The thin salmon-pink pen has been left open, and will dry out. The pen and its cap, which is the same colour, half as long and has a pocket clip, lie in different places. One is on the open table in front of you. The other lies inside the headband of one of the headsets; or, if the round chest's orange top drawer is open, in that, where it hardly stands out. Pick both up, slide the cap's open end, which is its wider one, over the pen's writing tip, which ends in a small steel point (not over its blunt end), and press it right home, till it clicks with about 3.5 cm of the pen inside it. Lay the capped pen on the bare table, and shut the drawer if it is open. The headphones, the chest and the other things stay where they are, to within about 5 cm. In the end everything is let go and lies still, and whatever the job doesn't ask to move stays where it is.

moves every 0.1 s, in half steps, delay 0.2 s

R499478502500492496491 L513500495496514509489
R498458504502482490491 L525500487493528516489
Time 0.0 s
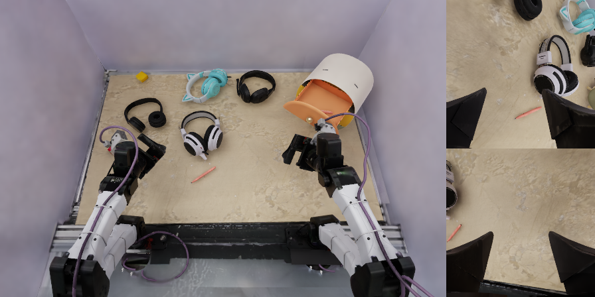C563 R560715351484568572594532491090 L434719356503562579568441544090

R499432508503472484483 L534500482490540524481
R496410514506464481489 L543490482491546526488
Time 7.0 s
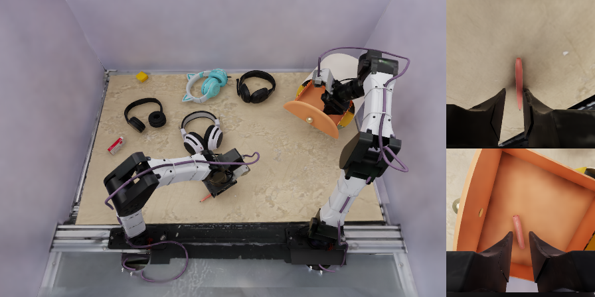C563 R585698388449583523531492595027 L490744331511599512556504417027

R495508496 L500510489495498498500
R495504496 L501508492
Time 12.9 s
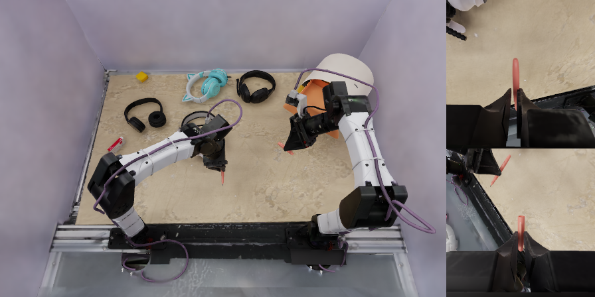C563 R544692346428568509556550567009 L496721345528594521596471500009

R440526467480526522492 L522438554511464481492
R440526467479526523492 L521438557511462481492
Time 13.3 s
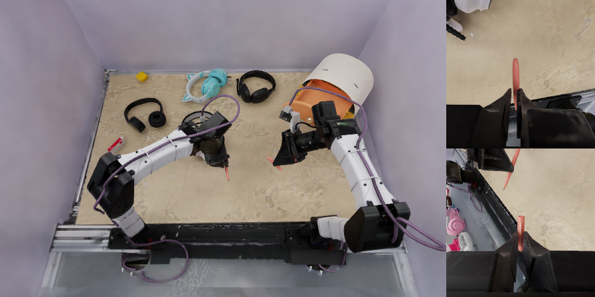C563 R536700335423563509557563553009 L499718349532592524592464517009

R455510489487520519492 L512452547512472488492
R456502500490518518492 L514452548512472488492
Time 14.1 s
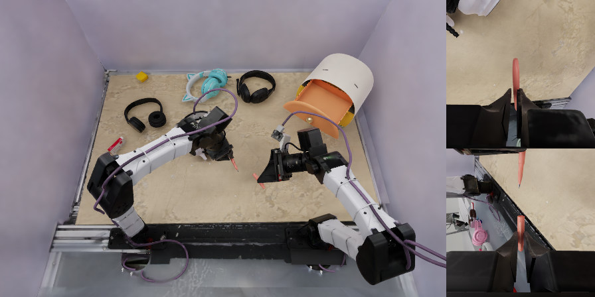C563 R525708326416554511554577535009 L502714353533589531582457538009

R481494533501510503492 L515468515511486494492
R481500533499508502492 L518468510511486494492
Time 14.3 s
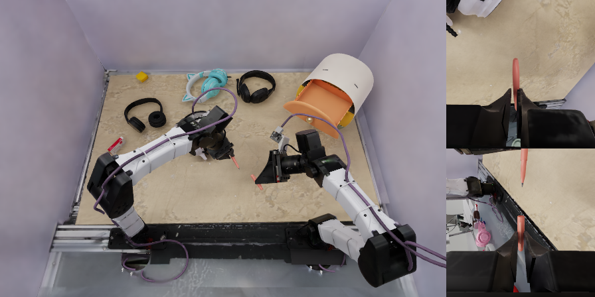C563 R523708326415552512553579533009 L502713354533589532579456542009

R481504533498508499492 L516468509511488494492
R485504529500508500492 L510470513512490497492
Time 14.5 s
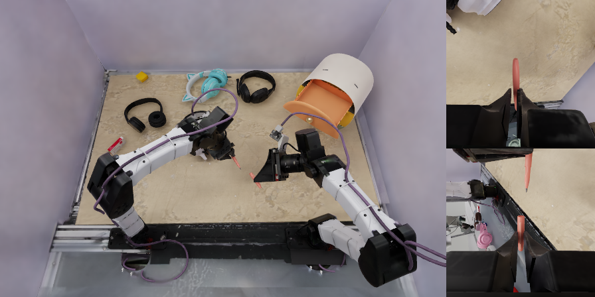C563 R522707327415551512552579532009 L504713353533589533578455544009

R490500524503506499492 L506470516512492497492
R492500523503506499492 L503470519512494497492
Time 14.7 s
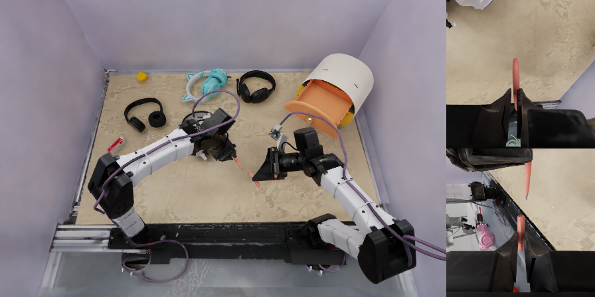C563 R522708328415551512552580531009 L504713353533589533577455545009

R494502519502506496492 L501470518512496497492
R494502519502506496492 L501472518512496497492
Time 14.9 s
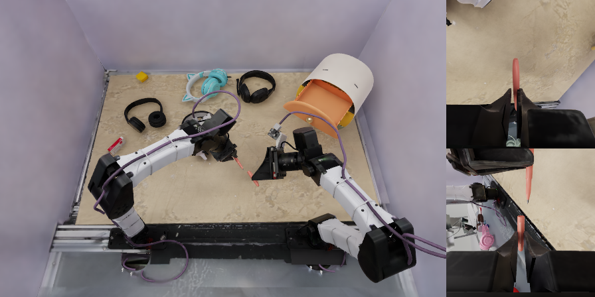C563 R521708329414550512551580531009 L505713353532589533576455546009

R495502517502506496492 L501472518514498497492
R495500515503506497492 L502472516512498499492
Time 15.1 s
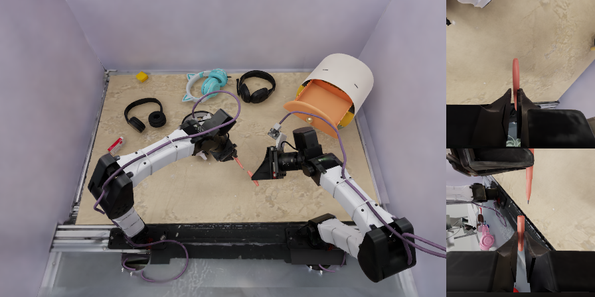C563 R521708329414550513551580531009 L505713353532588534576455547009

R498498514 L501474512510498498492
R498496510 L503476508508500497492
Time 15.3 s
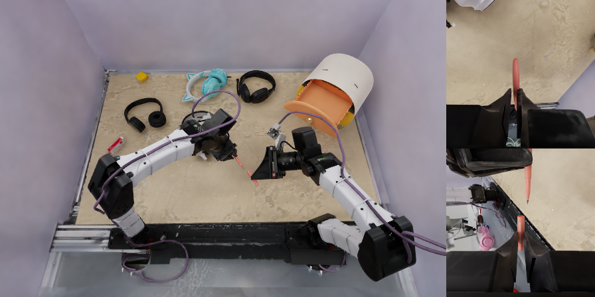C563 R521708330415551514553580530009 L504713354531588536576454546009

R499496506 L505480504506500496492
R499496502 L504486502
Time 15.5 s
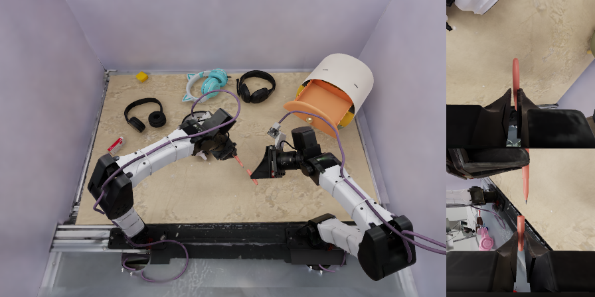C563 R521708331416551515553579530009 L504711355531587538575453546009

R500496500 L504494502
R500496500
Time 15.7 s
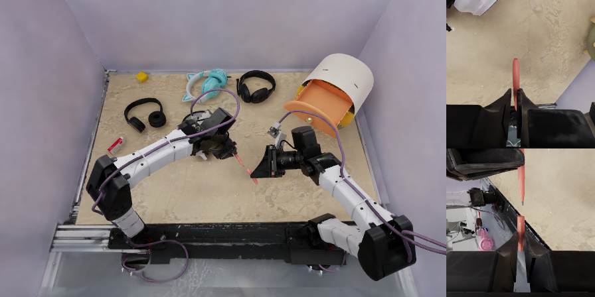C563 R521708331416552516554579530009 L505709355532586539575451545009

R500496500
R500496500
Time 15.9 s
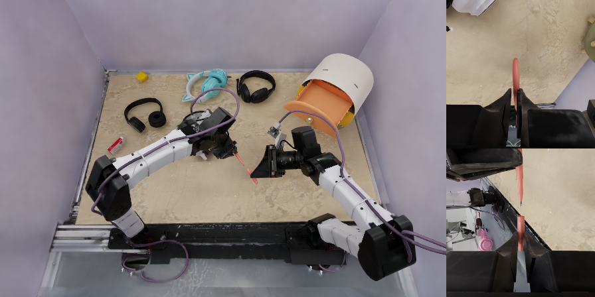C563 R521708331416552516554579530009 L505709355532586540575451545009

R500496500
R500496500
R500496500
R500496500
R500496500
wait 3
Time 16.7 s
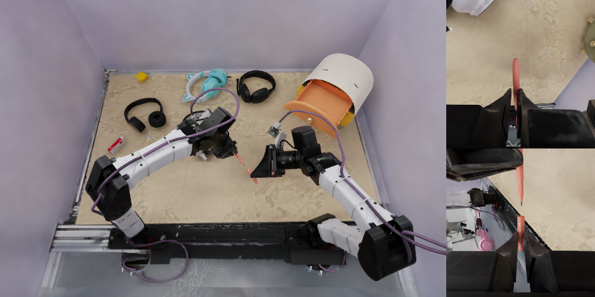C563 R520708331416551516554579530009 L505709355533586540575451545009

hold
L506500496497504501492
L511498494496508500492
L511498494496508500492
L508508486495508502492
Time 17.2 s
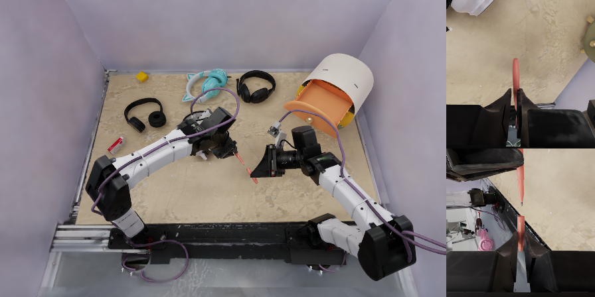C563 R520708331416551516554579530009 L505708355533585540574450545009

L504518480493506506492
L503520479493506506492
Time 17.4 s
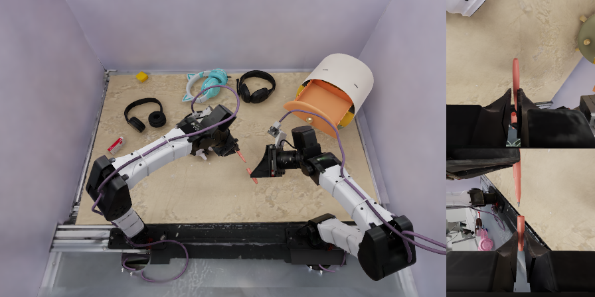C563 R520708331416551516554579530009 L506706356535584541574448543009

L501520483493504506492
L497520488493502506492
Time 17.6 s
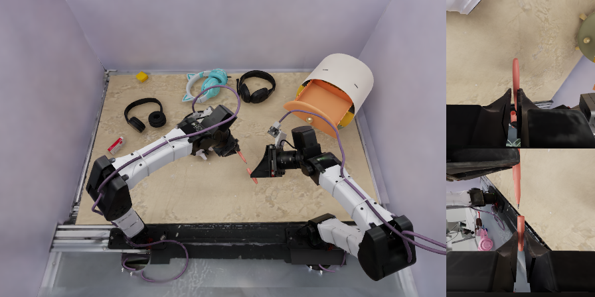C563 R520708331416551516554579530009 L507706355536584540574448542009

L495520491493502506492
L495520491493502506492
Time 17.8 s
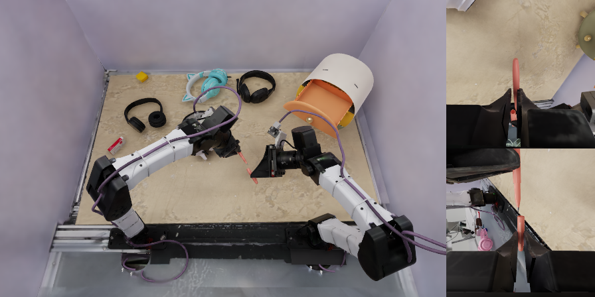C563 R520708331416551516554579530009 L508706355536584540574448542009

L495520491493502506492
L495520491493502506492
L495516491494502504492
L494510493
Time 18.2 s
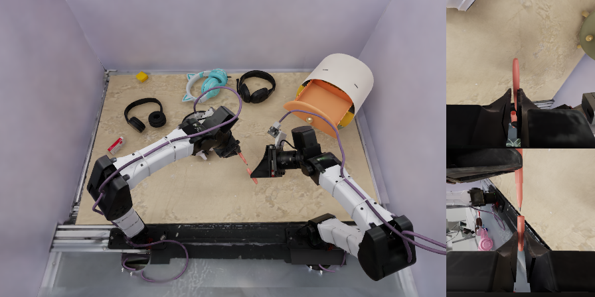C563 R520708331416551515553579530009 L508707354535585539575449543009

L495504496
L497504497
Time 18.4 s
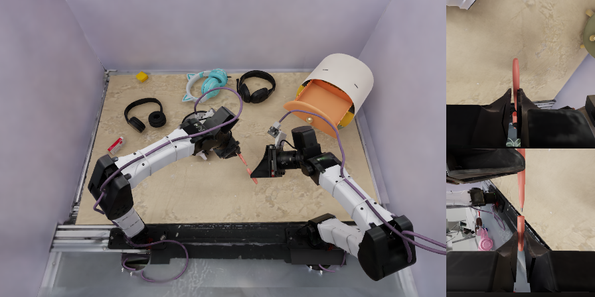C563 R520708331416551515553579530009 L508708354535586538575450543009

L496504498
hold
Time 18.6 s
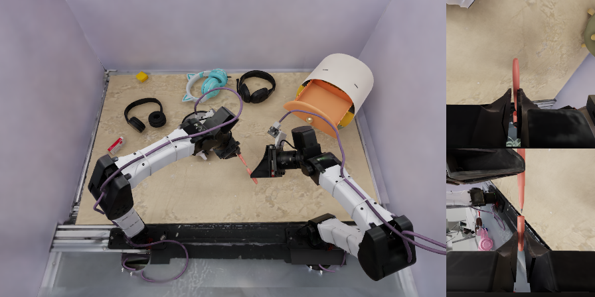C563 R520708331416551515553579530009 L507708354535586537576451543009

hold
hold
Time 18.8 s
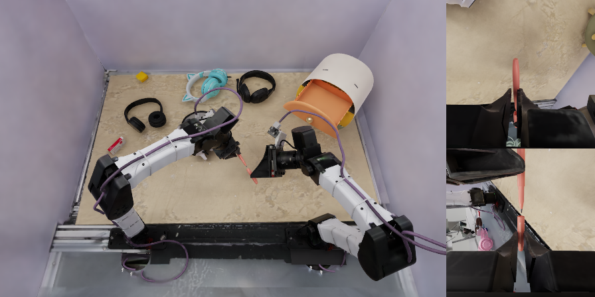C563 R520708331416551515553579530009 L507708354535586537576451543009

hold
hold
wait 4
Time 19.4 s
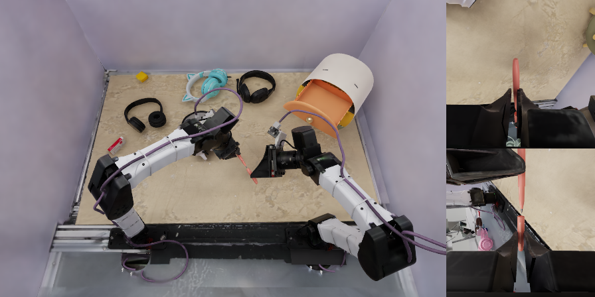C563 R520708331416551515553579530009 L507709353534586537576451543009

hold
hold
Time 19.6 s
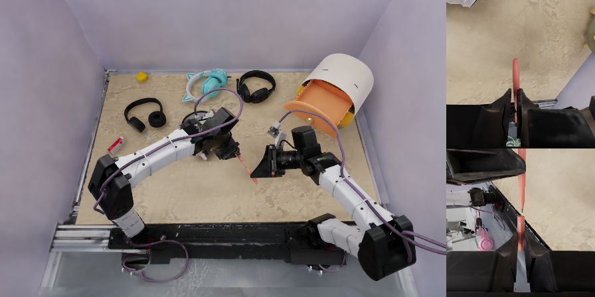C563 R520708331416551515553579530009 L507709353534587537576452543009

L501498498
L501496498
L502496495
L506494492
L509494484
L513494480
L515494476
L513494475
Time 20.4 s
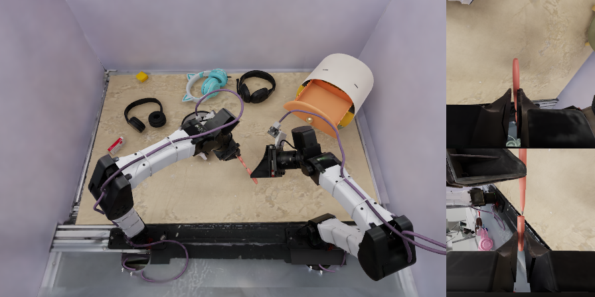C563 R520708331416551515554579530009 L508709352535587536577452542008

L510494476
R498496504 L510494478500494500492
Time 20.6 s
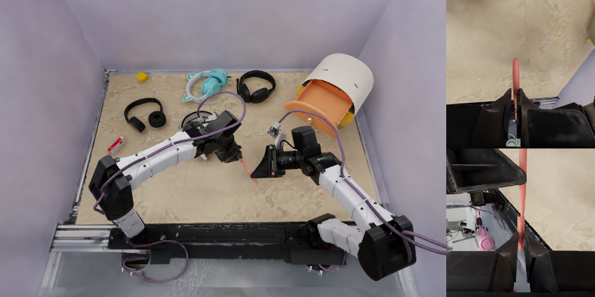C563 R521708330416552515554579530009 L510709350535587535577452542008

R495496507 L507494484
R493496510 L504494486
